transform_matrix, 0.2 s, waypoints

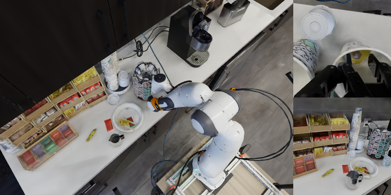R 500 -32 84, -1 0 -100, -16 99 1, 35. Camera 100 388 1344, 34 -28 -90, -63 -77 0
matrix: -0.987 -0.163 -0.008 0.500 -0.163 0.987 0.004 -0.032 0.007 0.005 -1.000 0.084; gripper: 0.035

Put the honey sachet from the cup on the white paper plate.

matrix: -0.985 -0.171 -0.009 0.499 -0.171 0.985 0.004 -0.031 0.008 0.005 -1.000 0.084; gripper: 0.000
